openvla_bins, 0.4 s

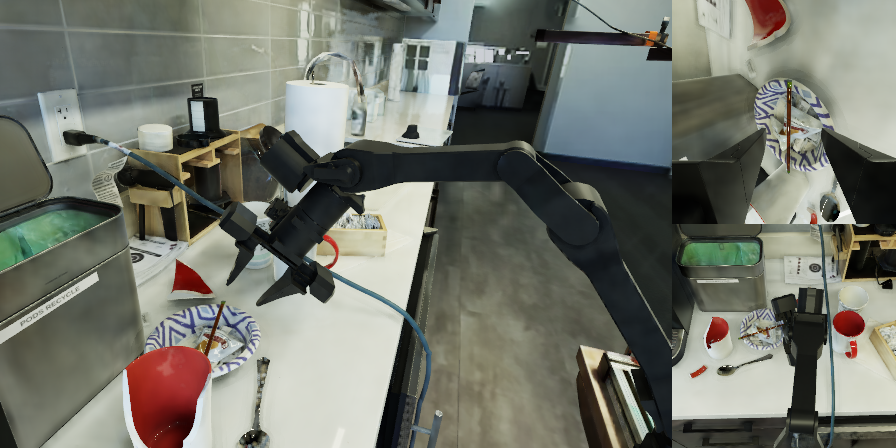R -127 93 590, -67 72 17, 73 60 33, 50. Camera 425, 6 -91 -42

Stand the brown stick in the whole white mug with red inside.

117 137 130 128 128 128 53
